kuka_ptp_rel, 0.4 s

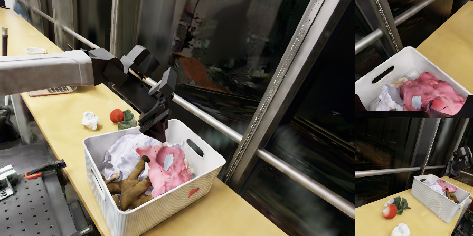R joints 2 131 137 -47 29 32, 584 -44 243, 68 -46 -57, -63 -76 -14, 55. Camera 281 -387 560, 62 62 -49, 77 -60 22

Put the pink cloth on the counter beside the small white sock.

PTP_REL {A1 -0.09, A2 4.13, A3 -1.26, A4 5.54, A5 -1.09, A6 -1.70}
GRIP(54.4)
